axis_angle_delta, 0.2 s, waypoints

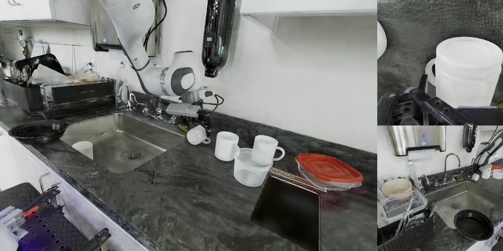R 675 -118 32, 26 -15 -95, 4 99 -15, 86. Camera 16 -456 360, 80 48 -37, 54 -84 8

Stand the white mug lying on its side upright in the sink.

position: 0.0 0.1 0.0; rotation: 0.90 0.30 -0.32 0.6
